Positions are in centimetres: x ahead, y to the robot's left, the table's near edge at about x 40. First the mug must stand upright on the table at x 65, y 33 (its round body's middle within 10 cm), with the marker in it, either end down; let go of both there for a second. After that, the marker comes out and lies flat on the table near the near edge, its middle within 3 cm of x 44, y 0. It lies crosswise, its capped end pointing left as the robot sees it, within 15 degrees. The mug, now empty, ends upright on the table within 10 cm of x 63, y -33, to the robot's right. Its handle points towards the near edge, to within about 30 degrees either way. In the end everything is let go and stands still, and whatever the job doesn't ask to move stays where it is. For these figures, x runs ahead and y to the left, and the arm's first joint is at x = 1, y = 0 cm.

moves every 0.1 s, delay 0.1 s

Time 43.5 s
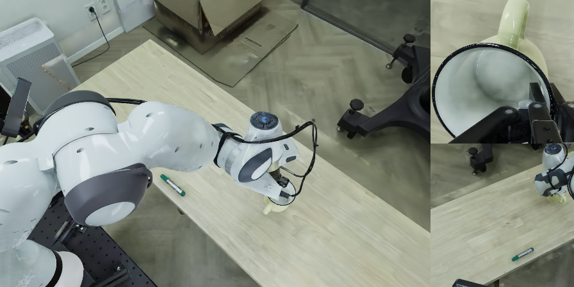C559 R545737350516598490414519547010e454602309

R504513498
R506509498
R505505499
R504503499
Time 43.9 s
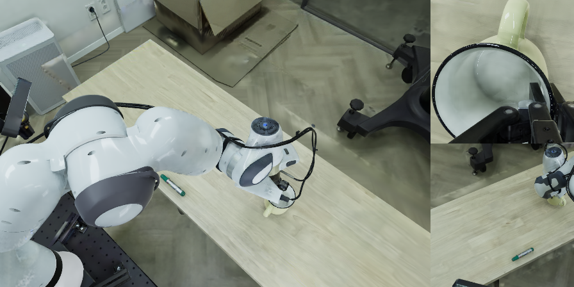C559 R546742350516598491414519547010e456606309

R502504499
R502504500
R502502501
R502502500
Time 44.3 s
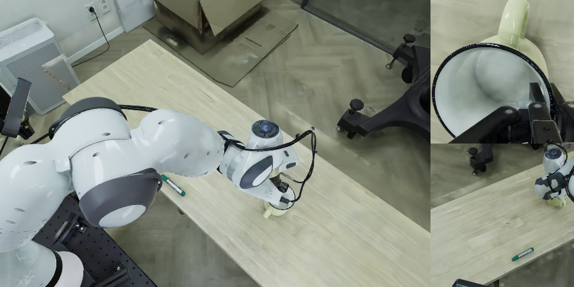C559 R546744350516598491414518547010e457607310

R502502500
R501502500
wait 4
R501501500500501500532
R501501499500501500532
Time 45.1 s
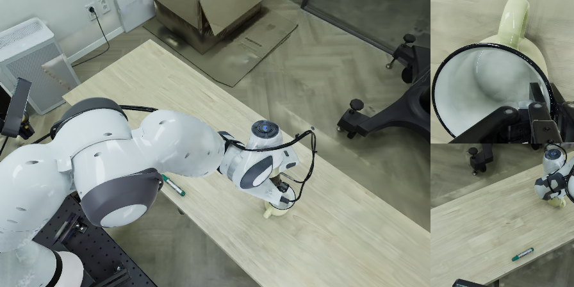C559 R547745350516598491414519547010e457608310

R500500499500500500531
R500498500500500500522
R497484502500500500512
R494471503
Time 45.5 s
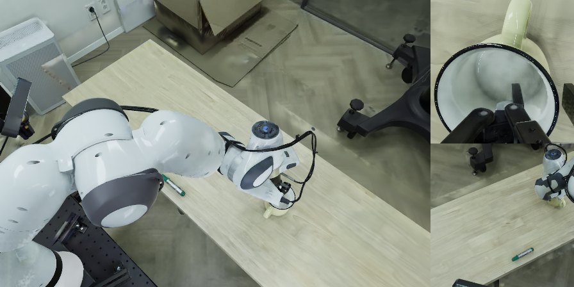C559 R547744350517598491414519548041e457607310

R490453504500500501521
R488447504500500501521
R490456503500500501540
R492468502500500500533
